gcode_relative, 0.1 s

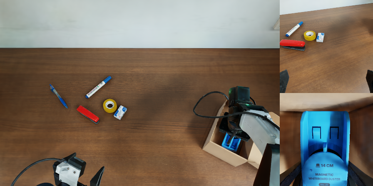R 331 -354 51, 14 -34 -93, -49 -84 23, 54. L 193 163 145, 82 -42 -39, -43 -90 6, 98. Camera 35 17 868, 49 -2 -87, -1 -100 2

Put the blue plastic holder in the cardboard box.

T1 G91 G1 X0.1 Y0.3 Z0.4 A0.2 B0.0 C0.0 S13.5
